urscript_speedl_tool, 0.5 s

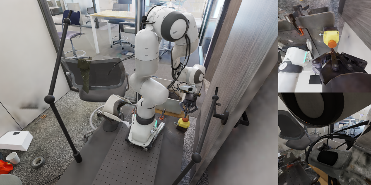R 321 694 646, -22 85 -48, 91 0 -41, 0. Camera 926, 0 61 79, 100 -1 0

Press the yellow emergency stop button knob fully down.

speedl(in_tool([0.012, 0.000, 0.019, 0.00, 0.00, 0.00]), a=5)
rq_move(255)
